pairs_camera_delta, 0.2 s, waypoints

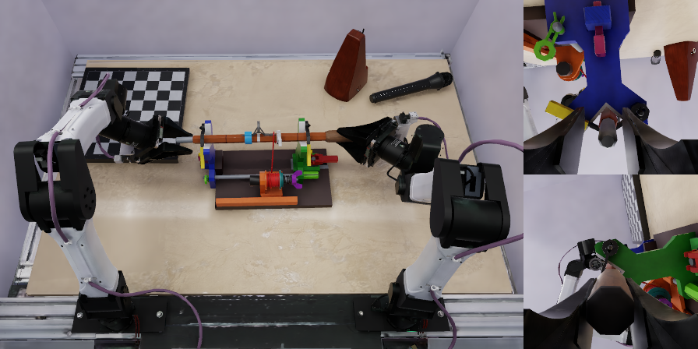R 190 -91 977, -72 -52 45, 1 64 77, 28. L -179 -69 984, 71 28 64, -1 -91 41, 35. Camera 957, -1 -48 -88

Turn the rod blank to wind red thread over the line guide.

R: position x=+3 y=+1 z=+1 rotation rx=-15.0 ry=+0.8 rz=+0.3 grip=-11 | L: position x=-2 y=-12 z=-7 rotation rx=+15.3 ry=-0.6 rz=+0.1 grip=+1
